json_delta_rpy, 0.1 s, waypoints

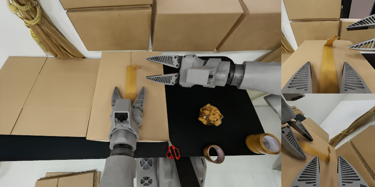R 585 204 336, 35 86 -37, 74 -1 68, 59. L 529 284 265, 91 0 -42, 0 -100 0, 102. Camera 321 238 698, 40 0 -91, 0 -100 0

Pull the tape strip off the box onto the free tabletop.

{"right": {"position": {"x": 2.4, "y": 9.3, "z": -2.5}, "rotation": {"roll": 0.0, "pitch": -0.1, "yaw": 0.2}, "grip": 0.43}, "left": {"position": {"x": -3.0, "y": 0.0, "z": -10.6}, "rotation": {"roll": -0.3, "pitch": 1.3, "yaw": 0.0}}}
